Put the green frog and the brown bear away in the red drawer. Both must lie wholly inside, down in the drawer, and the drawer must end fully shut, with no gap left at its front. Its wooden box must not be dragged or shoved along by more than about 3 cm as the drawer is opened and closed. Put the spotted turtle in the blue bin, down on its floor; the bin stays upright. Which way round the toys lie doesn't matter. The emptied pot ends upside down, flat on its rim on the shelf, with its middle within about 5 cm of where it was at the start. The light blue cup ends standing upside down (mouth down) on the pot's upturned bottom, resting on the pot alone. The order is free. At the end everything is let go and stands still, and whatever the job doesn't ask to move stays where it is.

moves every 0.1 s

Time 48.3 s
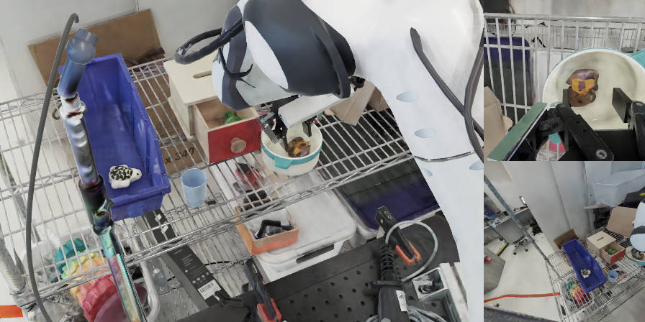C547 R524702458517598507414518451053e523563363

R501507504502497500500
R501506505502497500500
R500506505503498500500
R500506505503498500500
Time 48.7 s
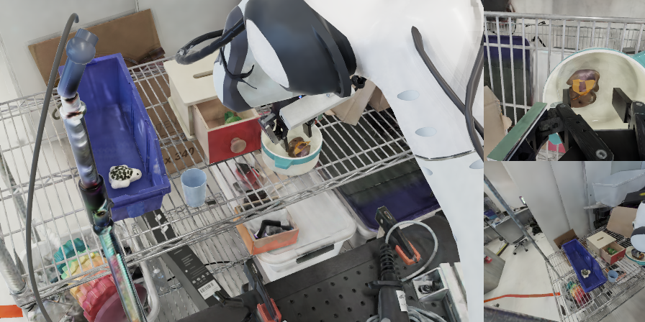C547 R524702459517598508415518450053e523564364

R501505504
R501504502
R501502502
hold
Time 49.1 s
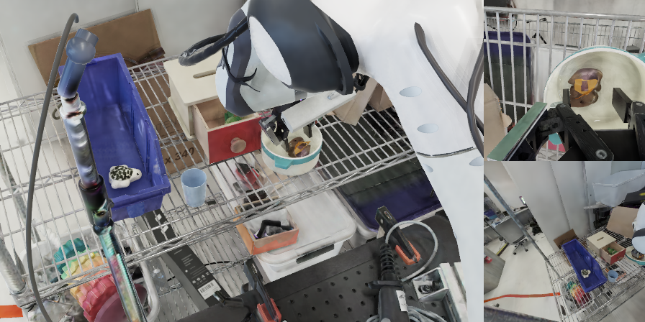C547 R524703460516598509416519449053e524564364

hold
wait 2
R502505499500497500500
R505509498500493500500
R507514498500493500500
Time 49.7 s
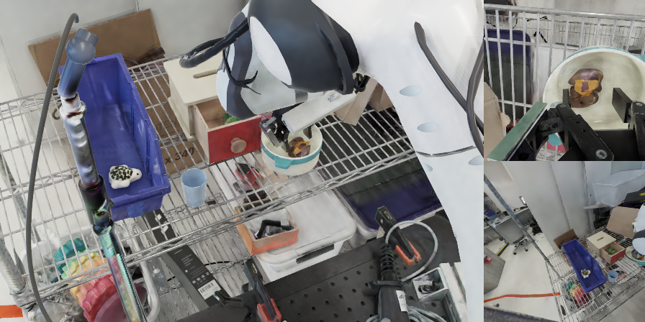C547 R524705459516598510417519447053e524564365

R508517499499495500500
R507518500499497500500
R505518502
R502512503
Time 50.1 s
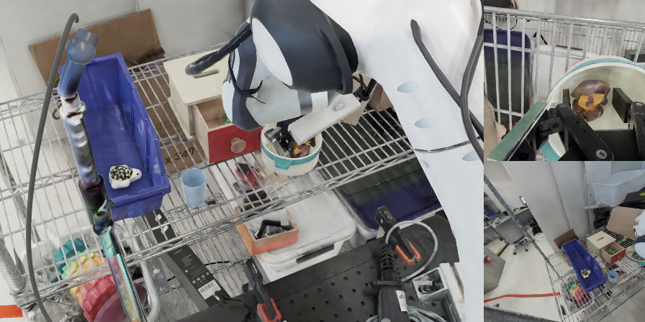C547 R527710458516598510418519446053e525566367

R500507504
R499503505
R498501505
R498500504
